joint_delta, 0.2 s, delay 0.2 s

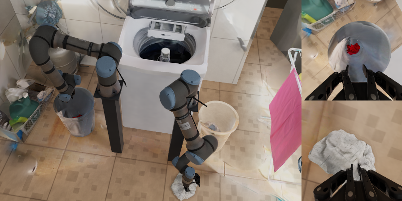R joints -218 -231 -56 17 90 -58, -264 -366 50, 0 0 -100, -94 -33 0, 19. L joints -1 -169 -116 11 89 38, 142 649 452, 2 -6 -100, 77 -63 5, 50. Camera -1080 -152 2264, 59 7 -80, 15 -99 3

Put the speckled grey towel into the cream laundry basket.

R499507485508500499516 L500500500500500500499
